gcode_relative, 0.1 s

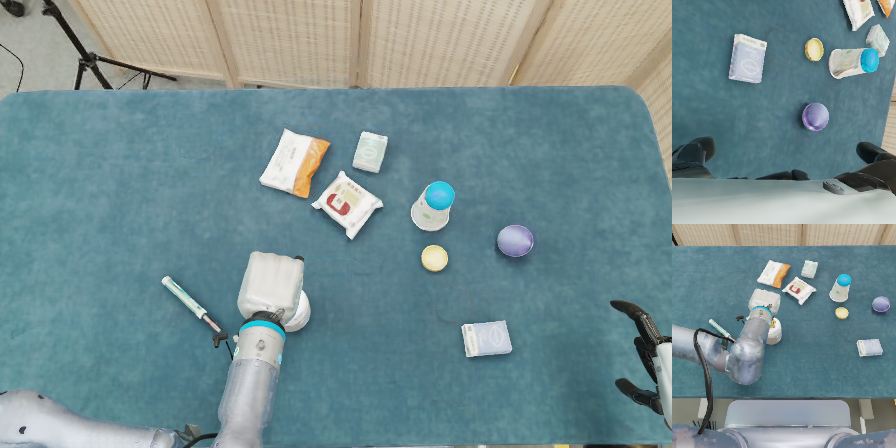R 310 -382 215, 46 40 -79, 79 23 57, 102, tips -19 75 129, -32 165 125, -32 79 85, -47 75 74, -63 69 70. L 394 62 109, 1 0 -100, 95 -32 1, 63, tips 3 87 123, 20 141 139, 27 74 102, 42 71 88, 56 65 74. Camera 219 -23 846, 37 1 -93, 1 -100 0

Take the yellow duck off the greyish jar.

T2 G91 G1 X-0.4 Y0.7 Z-8.0 A0.0 B0.0 C0.0 S60.6
